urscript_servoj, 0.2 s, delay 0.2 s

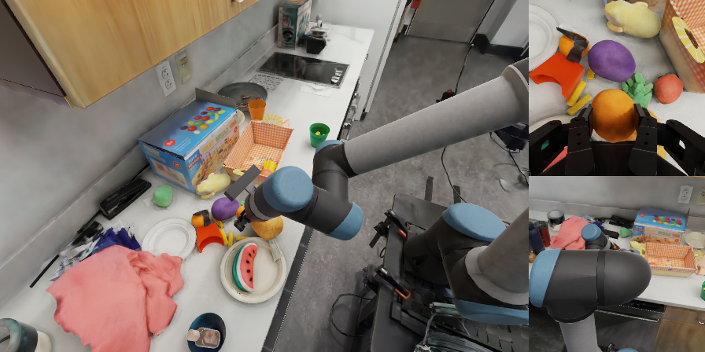R joints -169 -81 122 -154 -109 22, 529 156 114, 44 -24 -87, -29 -95 12, 42. Camera 342 486 685, 26 -62 -74, -92 -39 0
servoj([-2.9538, -1.4177, 2.1223, -2.6896, -1.8989, 0.3847])
rq_move(130)

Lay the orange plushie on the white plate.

servoj([-2.9331, -1.5555, 2.4174, -2.9710, -1.5484, -0.2728])
rq_move(250)
